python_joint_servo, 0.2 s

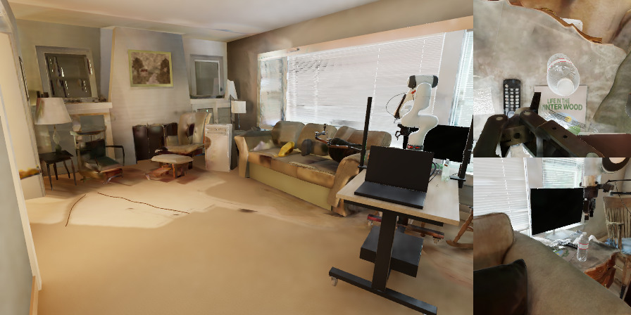R joints 5 1 13 -148 3 146 15, 407 141 295, -7 2 -100, -2 100 2, 88. Camera -2720 -219 770, 77 60 -23, 61 -79 0
arm.servo_j([0.091, 0.014, 0.224, -2.582, 0.049, 2.544, 0.267])
arm.gripper.move(0.088)

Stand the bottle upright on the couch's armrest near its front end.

arm.servo_j([0.084, 0.198, 0.194, -2.463, -0.034, 2.542, 0.317])
